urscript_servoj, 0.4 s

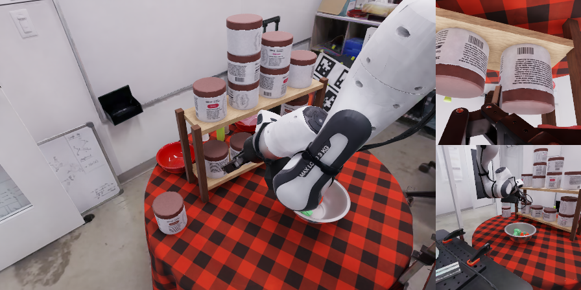R joints 12 45 -7 -118 1 206 4, 719 75 175, 69 4 -73, -7 100 -1, 88. Camera 294 493 720, 59 -50 -63, -68 -73 -5
servoj([0.2165, 0.7828, -0.1150, -2.0550, 0.0154, 3.5877, 0.0620])
rq_move(0)

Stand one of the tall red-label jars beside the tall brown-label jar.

servoj([0.2059, 0.8066, -0.1119, -2.0203, 0.0245, 3.5530, 0.0746])
